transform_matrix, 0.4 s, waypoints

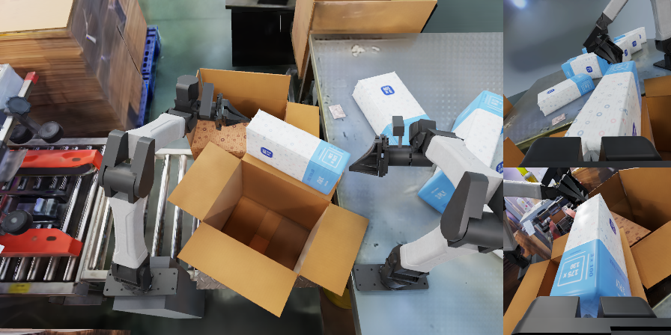R 281 -258 456, 23 92 -32, 77 -37 -52, 0. L 446 49 476, -11 -99 -7, -93 13 -34, 0. Camera -122 46 1212, 48 -1 -88, -2 -100 0
right matrix: 0.595 0.771 0.228 0.281 0.132 -0.374 0.918 -0.258 0.793 -0.516 -0.325 0.456; gripper: 0.000
left matrix: -0.341 -0.933 -0.115 0.446 -0.023 0.130 -0.991 0.049 0.940 -0.335 -0.066 0.476; gripper: 0.000

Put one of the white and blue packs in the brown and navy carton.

right matrix: 0.587 0.778 0.222 0.278 0.115 -0.352 0.929 -0.257 0.801 -0.520 -0.297 0.460
left matrix: -0.321 -0.940 -0.117 0.448 -0.030 0.134 -0.991 0.051 0.947 -0.314 -0.071 0.463
